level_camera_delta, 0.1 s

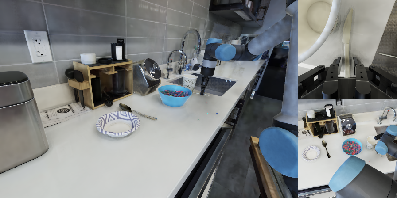R 351 304 835, 0 100 0, 42 0 91, 24. Camera 476, 2 41 91, 100 -5 0

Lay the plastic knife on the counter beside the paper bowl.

R500500500500500500492
